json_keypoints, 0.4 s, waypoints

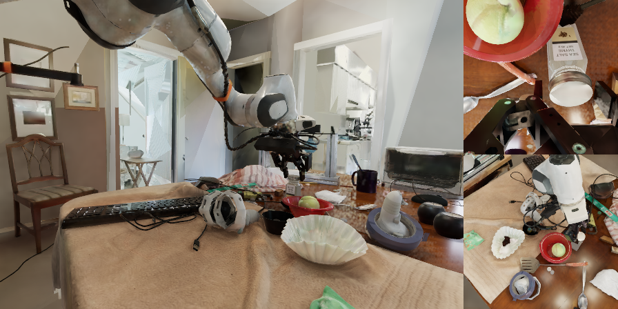R 860 39 103, 41 2 -91, -5 100 1, 58. Camera 168 -378 244, 68 73 -9, 73 -68 2
{"arm": {"points": [810.6, 36.3, 212.6, 861.6, 0.3, 102.9, 858.0, 77.9, 103.4]}}

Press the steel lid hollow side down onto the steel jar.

{"arm": {"points": [811.5, 37.7, 217.8, 863.4, -0.6, 108.6, 859.8, 81.1, 108.9]}}
